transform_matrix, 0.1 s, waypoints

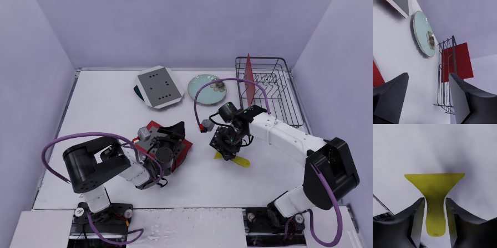R 215 -138 85, 1 27 -96, 91 -41 -10, 30. L 303 55 118, 100 -4 -8, 6 -36 93, 59. Camera -129 14 855, 52 1 -85, 3 -100 1
right matrix: 0.417 0.909 0.015 0.215 0.875 -0.405 0.266 -0.138 0.247 -0.098 -0.964 0.085; gripper: 0.030
left matrix: 0.060 0.058 0.996 0.303 0.931 -0.364 -0.035 0.055 0.360 0.930 -0.076 0.118; gripper: 0.059

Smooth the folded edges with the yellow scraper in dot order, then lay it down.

right matrix: 0.702 0.709 0.063 0.236 0.668 -0.687 0.287 -0.121 0.247 -0.159 -0.956 0.089; gripper: 0.000
left matrix: 0.060 0.056 0.997 0.303 0.931 -0.362 -0.036 0.055 0.359 0.930 -0.074 0.118; gripper: 0.060
